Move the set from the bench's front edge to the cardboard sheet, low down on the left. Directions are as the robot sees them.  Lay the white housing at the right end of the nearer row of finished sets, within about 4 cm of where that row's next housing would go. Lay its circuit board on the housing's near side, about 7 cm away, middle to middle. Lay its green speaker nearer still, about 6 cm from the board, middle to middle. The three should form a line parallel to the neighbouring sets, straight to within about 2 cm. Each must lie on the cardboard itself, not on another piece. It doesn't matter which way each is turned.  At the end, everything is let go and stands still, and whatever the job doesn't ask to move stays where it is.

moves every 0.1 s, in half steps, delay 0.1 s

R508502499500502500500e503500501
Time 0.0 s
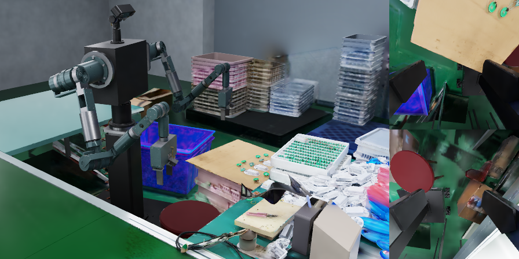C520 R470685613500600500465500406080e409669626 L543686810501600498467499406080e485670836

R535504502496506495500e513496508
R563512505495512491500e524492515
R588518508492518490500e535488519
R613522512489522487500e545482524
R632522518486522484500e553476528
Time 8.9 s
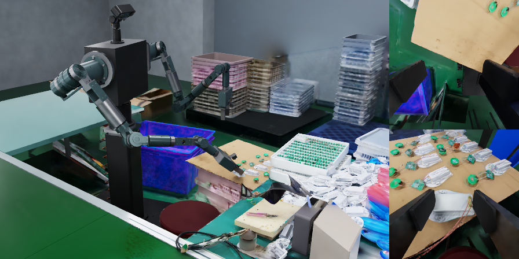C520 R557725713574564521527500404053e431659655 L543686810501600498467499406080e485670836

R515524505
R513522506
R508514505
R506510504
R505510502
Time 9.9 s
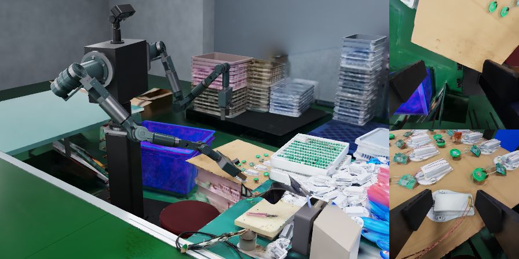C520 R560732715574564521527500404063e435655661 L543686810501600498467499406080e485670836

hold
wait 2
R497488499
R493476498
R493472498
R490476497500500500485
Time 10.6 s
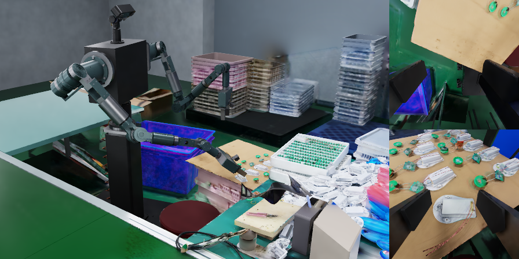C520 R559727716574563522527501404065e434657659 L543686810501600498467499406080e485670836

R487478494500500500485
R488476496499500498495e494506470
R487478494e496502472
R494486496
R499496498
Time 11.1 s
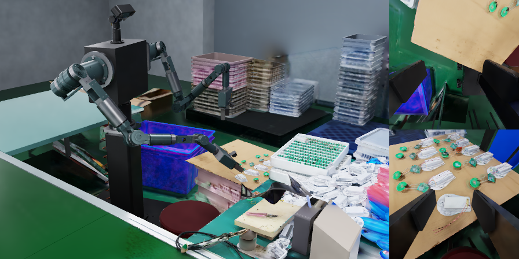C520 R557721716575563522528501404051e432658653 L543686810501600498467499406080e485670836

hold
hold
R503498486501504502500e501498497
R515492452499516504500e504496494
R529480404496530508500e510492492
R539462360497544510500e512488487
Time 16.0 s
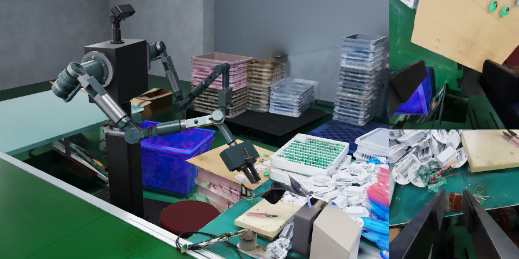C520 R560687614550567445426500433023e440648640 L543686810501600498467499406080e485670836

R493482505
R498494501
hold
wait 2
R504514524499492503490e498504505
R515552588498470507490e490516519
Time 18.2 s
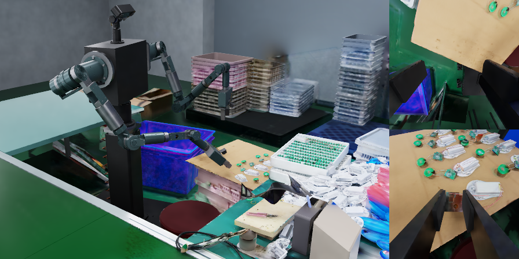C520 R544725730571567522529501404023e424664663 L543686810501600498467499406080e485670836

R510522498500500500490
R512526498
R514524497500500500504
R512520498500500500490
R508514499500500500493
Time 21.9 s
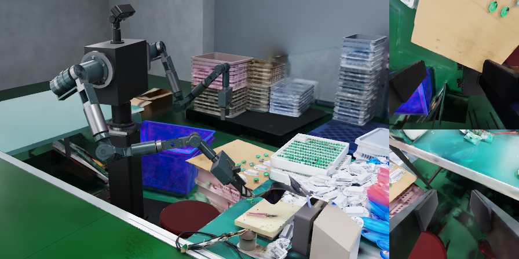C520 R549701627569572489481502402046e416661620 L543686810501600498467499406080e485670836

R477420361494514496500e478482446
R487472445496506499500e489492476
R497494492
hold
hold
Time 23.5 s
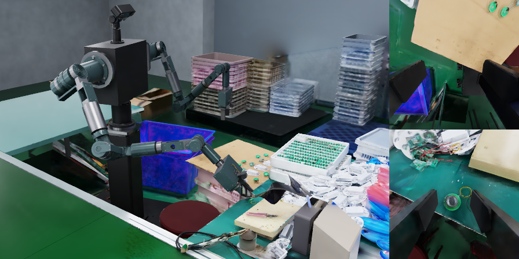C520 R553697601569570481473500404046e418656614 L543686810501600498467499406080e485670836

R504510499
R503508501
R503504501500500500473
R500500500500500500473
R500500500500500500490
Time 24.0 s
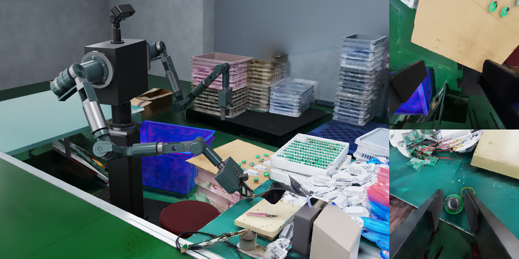C520 R554699601569570481473500404028e419656615 L543686810501600498467499406080e485670836

R500500500500500500493
R500500500500500500493
R500500500500500500493
R500488500
R498476501
R499472503
R499474503
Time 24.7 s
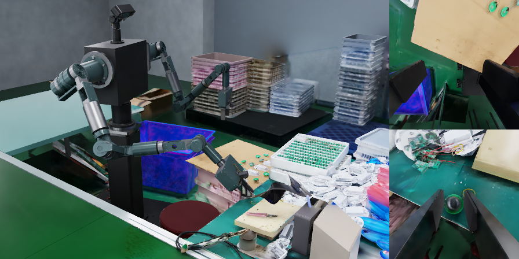C520 R554695603569570482474500403027e419656614 L543686810501600498467499406080e485670836

R495474504
R493474505
R491472505
R492472507
R492474507
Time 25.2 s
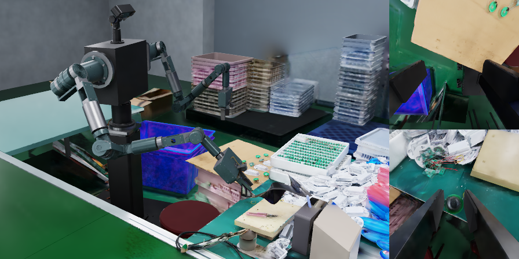C520 R553689604569570482474500403027e419655613 L543686810501600498467499406080e485670836

R492474507
R493482505
R498492501
hold
hold
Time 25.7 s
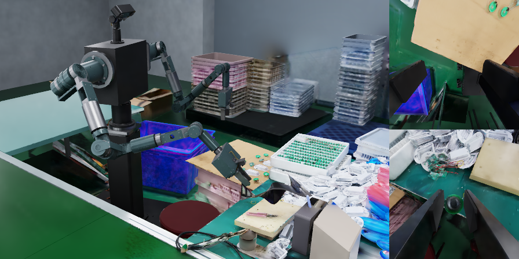C520 R552685605569570482474500403027e419655614 L543686810501600498467499406080e485670836

hold
R503518526500496500490e500508511
R511568602501484504490e506522540
R512624698501470508490e513538576
R502656793502456510490e516546613
R494594696503472508490e508528576
R479584723502468506490e505526585
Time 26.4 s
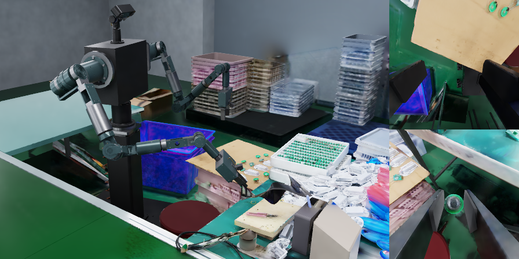C520 R553708646568574497496500400027e420662628 L543686810501600498467499406080e485670836

R460598823500452500490e504530624
R459566740503464501490e500520587
R451538718503468497490e496512582
R435530772503458490490e495510604
R420518778504456494490e493504605
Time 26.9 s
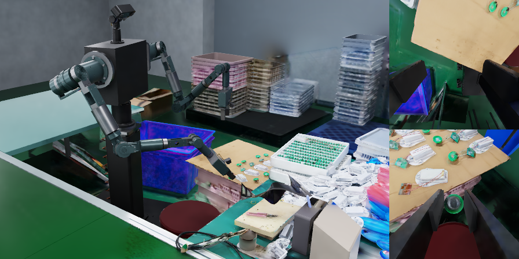C520 R540727719565572524533501406027e421667652 L543686810501600498467499406080e485670836

R450500663502474495490e495500563
R481498560501492497490e498500524
R495500510
hold
hold
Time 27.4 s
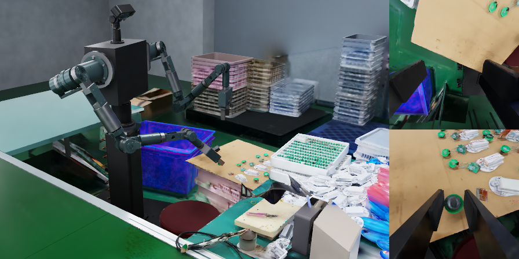C520 R535726740564570532544501410027e420667664 L543686810501600498467499406080e485670836

hold
R505510502
R510522505
R513526506
R513522508
R510516505
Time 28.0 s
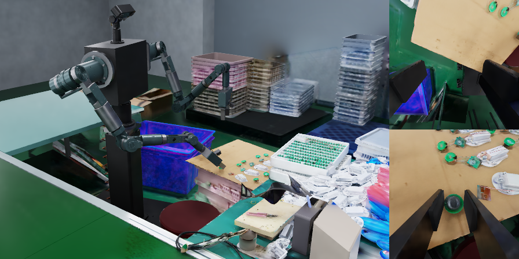C520 R537731739564570531543500410027e422666665 L543686810501600498467499406080e485670836

R506512504e516488496
R505510502e517488494
R504508501
R500506500
R500502500500500500514
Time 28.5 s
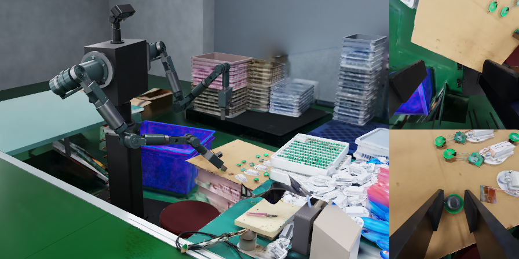C520 R538734740564570531543500410027e425664666 L543686810501600498467499406080e485670836

R500500500500500500512
hold
hold
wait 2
R495490498
R490480495
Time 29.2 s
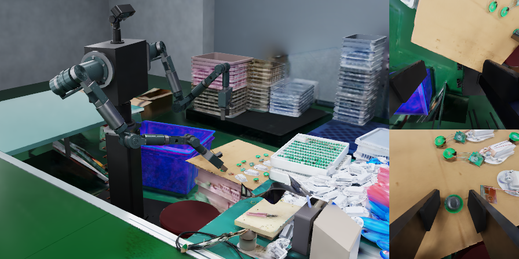C520 R538733740564570531543500410039e424664665 L543686810501600498467499406080e485670836

R490474495
R489476493500500500540
R487476494500500500540e499502473
R487476492500500500520e501502472
R490476491
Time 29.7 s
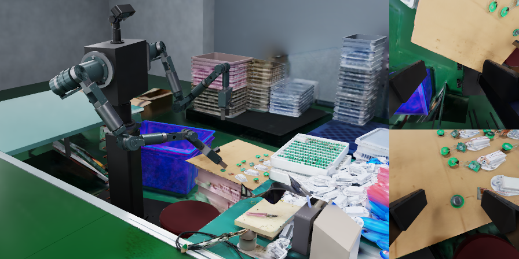C520 R535726740564570531543501410079e423665662 L543686810501600498467499406080e485670836

R489476493
R487476494
R487476492
R487476492
R492486496
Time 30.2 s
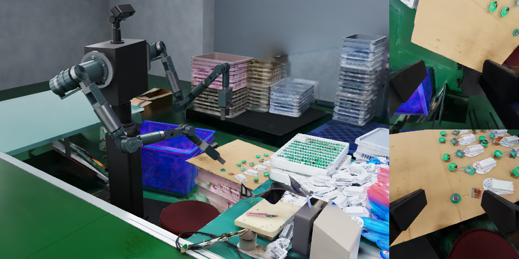C520 R532720738564570531543500410079e422666657 L543686810501600498467499406080e485670836

Re507496489
Re507494491
hold
hold
hold
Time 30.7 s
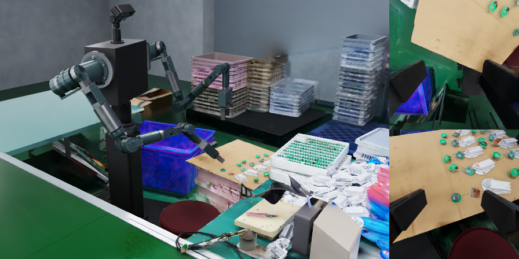C520 R531718738564570532544501410079e422666655 L543686810501600498467499406080e485670836

hold
hold
hold
hold
hold
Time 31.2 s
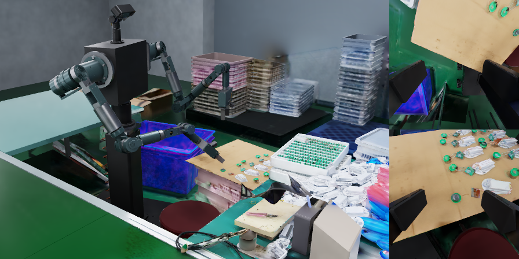C520 R531718738564570532544501410079e422666655 L543686810501600498467499406080e485670836

hold
hold
hold
hold
hold
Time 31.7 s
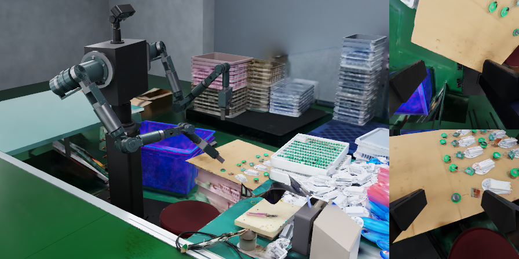C520 R531718738564570532543501410079e422666655 L543686810501600498467499406080e485670836

done
